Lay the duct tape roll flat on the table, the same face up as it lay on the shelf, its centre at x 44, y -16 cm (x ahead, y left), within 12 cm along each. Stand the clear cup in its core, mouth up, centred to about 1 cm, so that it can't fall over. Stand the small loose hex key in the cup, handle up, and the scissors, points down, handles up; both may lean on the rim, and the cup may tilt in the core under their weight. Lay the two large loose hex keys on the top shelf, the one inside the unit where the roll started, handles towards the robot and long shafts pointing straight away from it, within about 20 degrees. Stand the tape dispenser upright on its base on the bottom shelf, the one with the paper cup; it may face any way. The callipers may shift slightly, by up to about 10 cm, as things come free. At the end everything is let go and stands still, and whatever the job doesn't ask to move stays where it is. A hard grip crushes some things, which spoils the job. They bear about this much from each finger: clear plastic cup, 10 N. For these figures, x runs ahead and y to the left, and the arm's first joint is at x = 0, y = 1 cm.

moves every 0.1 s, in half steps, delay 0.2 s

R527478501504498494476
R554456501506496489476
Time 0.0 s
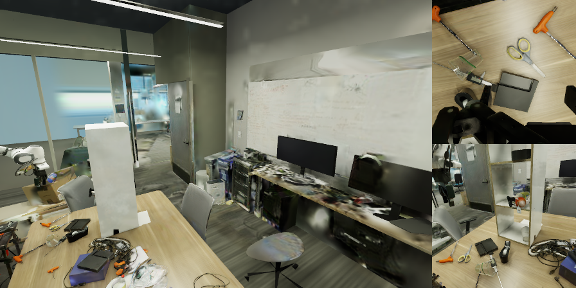C514 R147684626494600498467500595080e082582535

R600418502512494479479
R635386501515490471489
R657368499517488466500
R661360500518486463500
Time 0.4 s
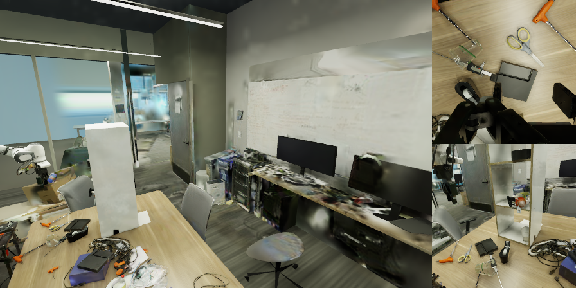C514 R155679627499600502467498594057e082582534

R661360500518486463500
R659362500516484464500
R660364502515484462500
R662366506513486463500
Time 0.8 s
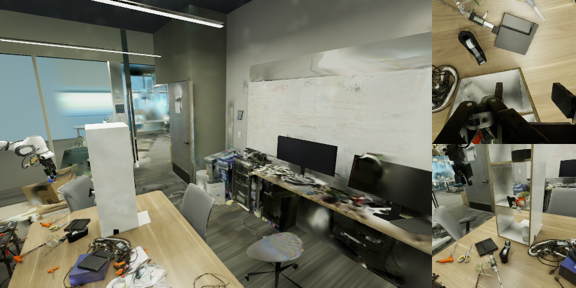C514 R178659627517598512462495592056e083582533

R665370509513486463500
R669372511512486464500
R671372512511486462500
R673370512511486462500
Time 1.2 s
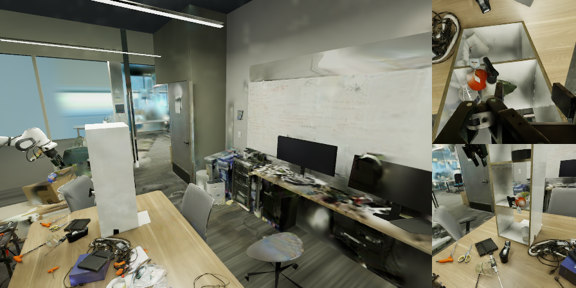C514 R200638627534591522456494590056e086582534

R663378512510486464500
R654386512509488467500
R625408512507490472500
R600426515505490478500
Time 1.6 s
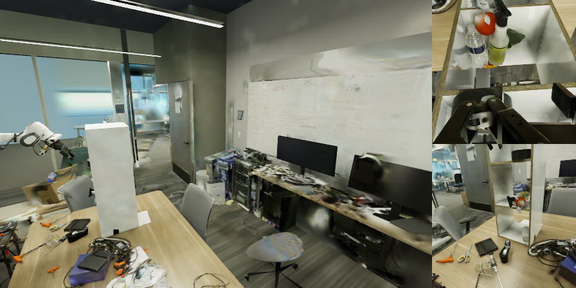C514 R223620627549582531451497587056e095582537

R564454514502492486500
R538472511501494493500
R524482509500494496500
R515486504500494496500
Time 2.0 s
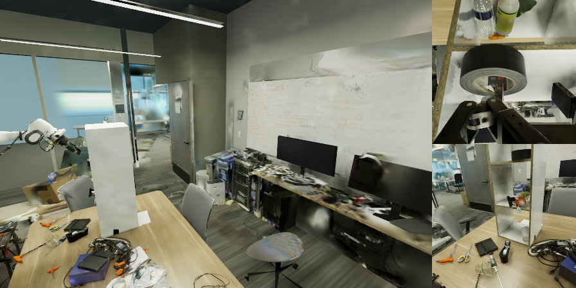C514 R236611628556576534449499586056e102584540

R512490503
R510490502
R510492502
R507496501
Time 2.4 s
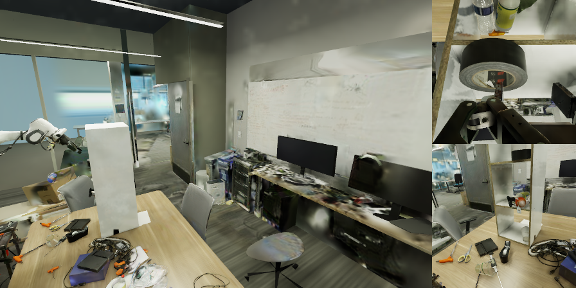C514 R237610629557575534448500586056e103584541

R505498502
hold
hold
hold
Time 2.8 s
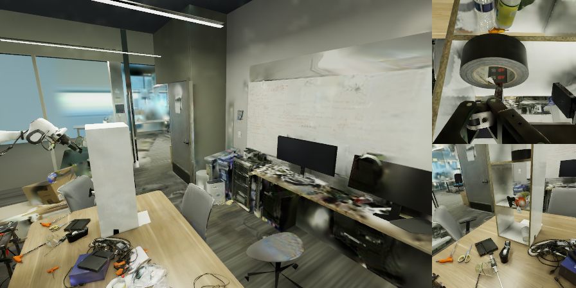C514 R239609629557574535447500585056e104585541

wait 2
R518506520
R540510539
R563524554
R580538566
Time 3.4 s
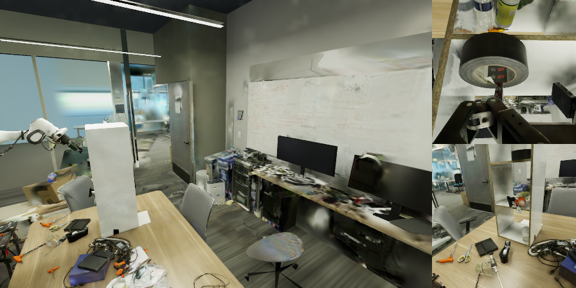C514 R240609629557574536447500585056e105585542

R585550568
R589552567
R574548554
R559544541
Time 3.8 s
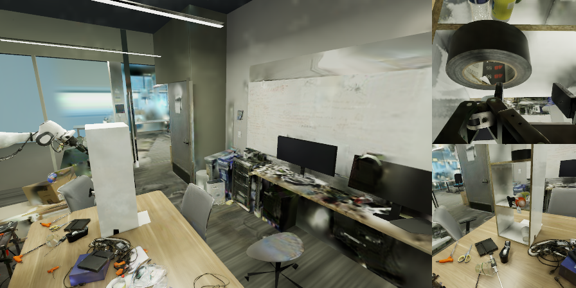C514 R249615637555575537446498584056e115590547

R537540527
R522536518
R510536513
R504536509
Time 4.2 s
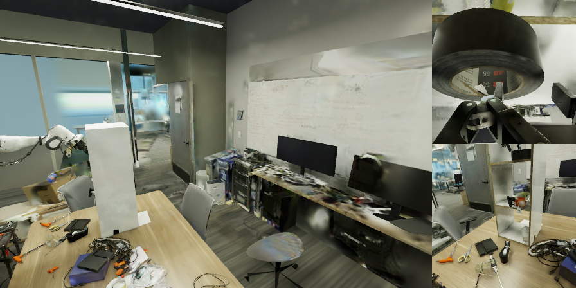C514 R258624642555575537446498584056e124596552

R500526504
R496518502
R493510499496504497460
R490504498496504497460
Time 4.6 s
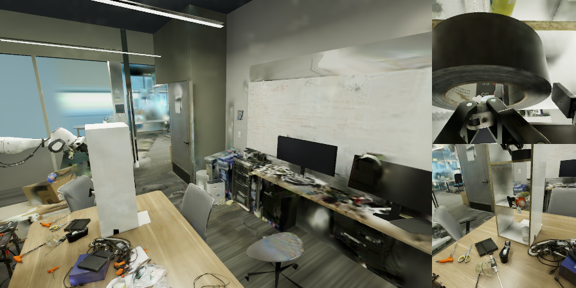C514 R260628643555574537446498584056e125597553

R490504498496504500460
R488506499496504500460
R490506498497504499465
R489506496498504501469
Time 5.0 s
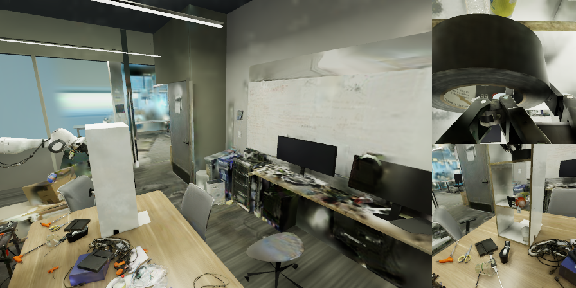C514 R260628644556574537446499584033e126597554

R489506496499502503469
R490506498499502503469
R490506498
R492506497
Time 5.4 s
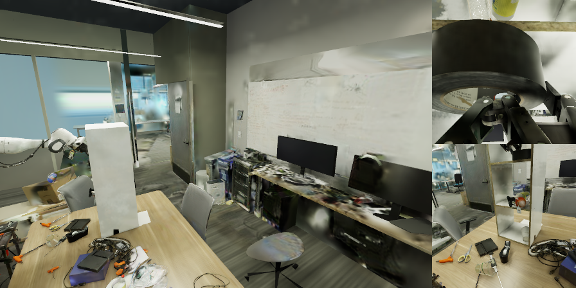C514 R260628644557574536447500585031e125597554

R493506499
R495506498
R492488497
R490470493
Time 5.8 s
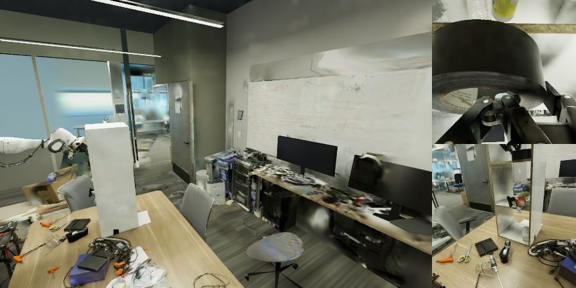C514 R259628644557574535447500585031e125596553

R474460483
R459450475
R454448468
R453448467
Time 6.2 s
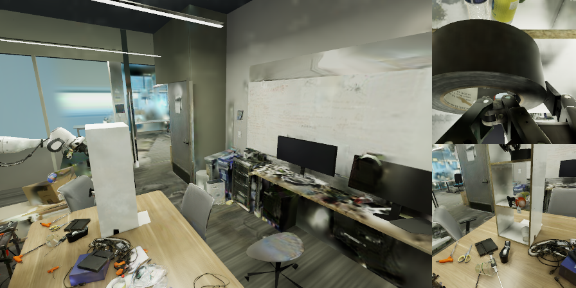C514 R257628643556576534448500585031e123595553

R466456474
R481462483
R495468489
R504470494505500496490
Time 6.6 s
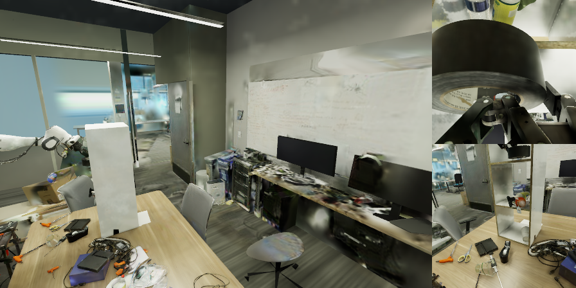C514 R250625639555576533448501585031e117591550

R509468496505500496490
R510468498506498495490
R511474499505498496490
R508482503
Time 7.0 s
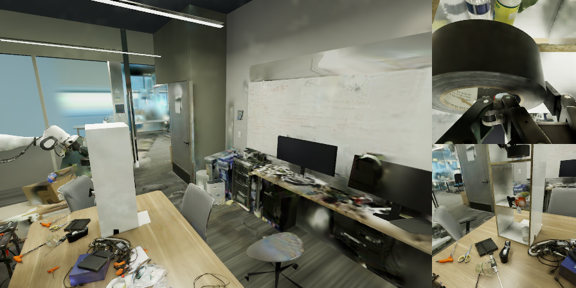C514 R249624638556576533448501585031e116590548

R507492506
R506496508
R506498508
R505500506
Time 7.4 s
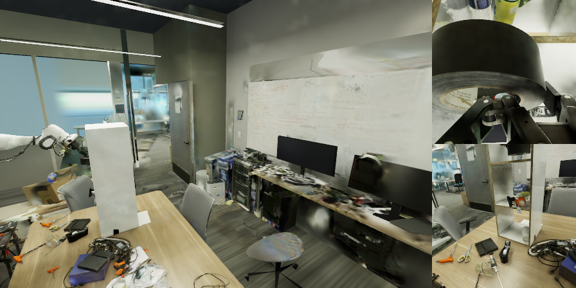C514 R249621637557575534448500586031e115590548

R505502506
R505504506
R506504504
R505502502
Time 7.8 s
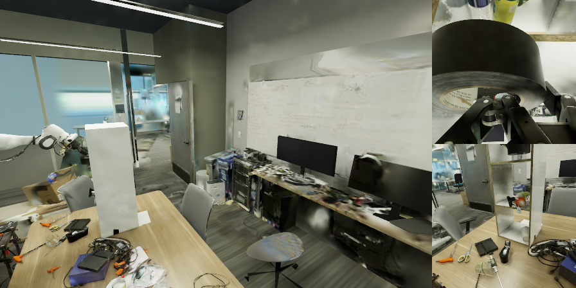C514 R250621638557575535447500585031e115590548

hold
hold
hold
hold
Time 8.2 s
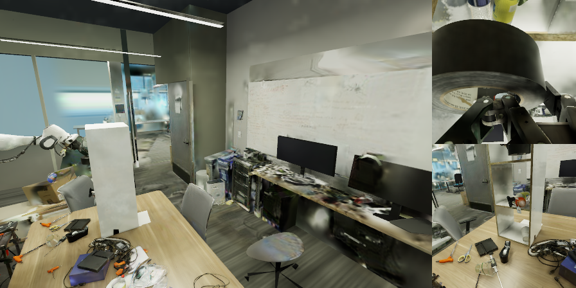C514 R250621638557575535447500585031e116590548

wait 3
R472502478
R447502457
R402502418
R362504386
R349526367499510503490
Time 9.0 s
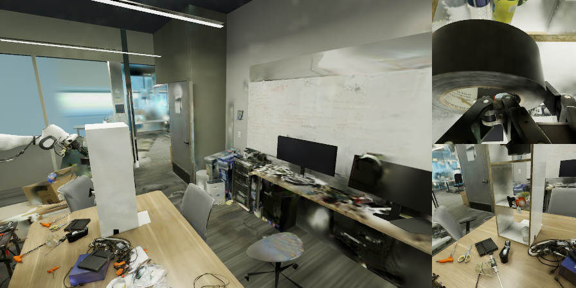C514 R249621637556574536447499585031e113589547

R351552360498520505490
R382606372498536514490
R414648383497552521490
R450682398495564527490
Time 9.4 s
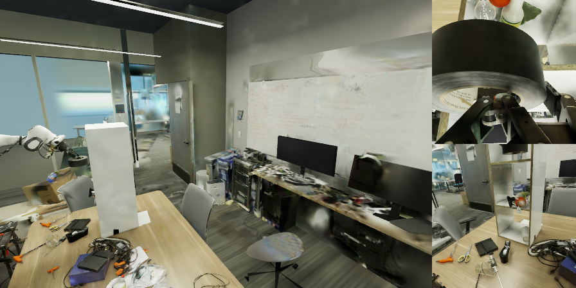C514 R231624620556576533452498588031e097583538

R475694408493570528490
R490694417491574528490
R498690419490576527490
R501688422490578525490
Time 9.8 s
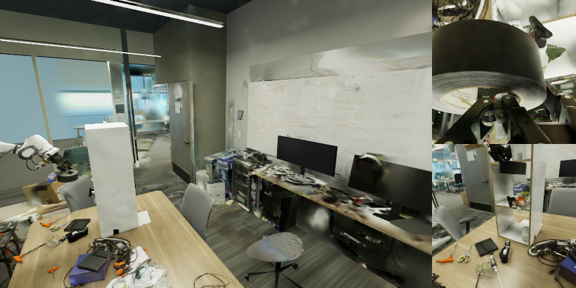C514 R226648608551585516477496597031e093582536

R504686423488578521490
R504686423485578516490
R504684423485578511490
R506682424485578505490
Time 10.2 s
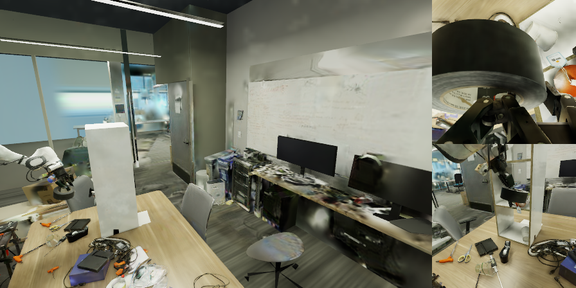C514 R226681597539592492518500598031e105585540

R511680424484576499490
R515678424483576492490
R515678424483576488490
R515678429483578482490
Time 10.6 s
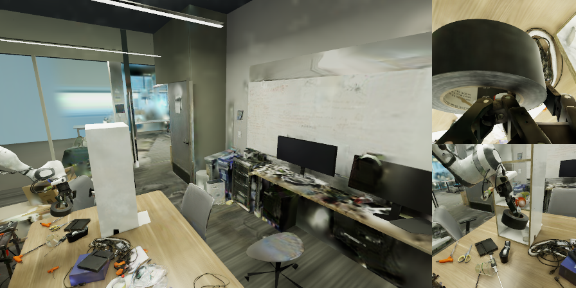C514 R226706588530593477549506587031e118591544

R515678429481576478490
R516676431480576476490
R518676430480576476490
R519668432480570476490
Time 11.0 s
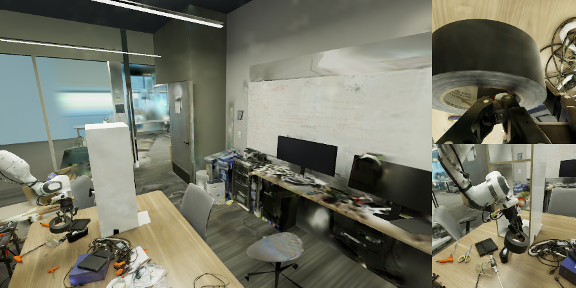C514 R226734578522590463578507562031e134602550

R522662434480566476490
R522640448481548483490
R519620460482536486490
R515596475486522489490
